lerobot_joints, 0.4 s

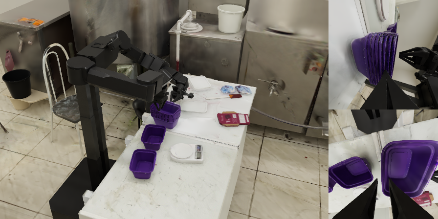R joints -87 4 102 -90 -33 76 35, 340 40 153, -1 0 -100, 19 98 0, 25. L joints 25 -44 -38 88 120 0 -75, 367 168 121, -16 -92 -35, -7 -34 94, 0. Camera 934 -1451 1240, -29 77 -56, 93 36 0
{"right_j1.pos": -87.0, "right_j2.pos": 4.0, "right_j3.pos": 101.7, "right_j4.pos": -90.1, "right_j5.pos": -32.6, "right_j6.pos": 75.8, "right_j7.pos": 34.7, "right_grip.pos": 25, "left_j1.pos": 25.1, "left_j2.pos": -43.9, "left_j3.pos": -38.4, "left_j4.pos": 87.7, "left_j5.pos": 119.5, "left_j6.pos": -0.1, "left_j7.pos": -75.0, "left_grip.pos": 0}

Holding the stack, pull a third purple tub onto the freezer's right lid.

{"right_j1.pos": -86.1, "right_j2.pos": 4.0, "right_j3.pos": 102.0, "right_j4.pos": -89.9, "right_j5.pos": -30.6, "right_j6.pos": 75.7, "right_j7.pos": 34.5, "right_grip.pos": 26, "left_j1.pos": 25.1, "left_j2.pos": -43.9, "left_j3.pos": -38.4, "left_j4.pos": 87.7, "left_j5.pos": 119.5, "left_j6.pos": -0.1, "left_j7.pos": -75.0, "left_grip.pos": 0}
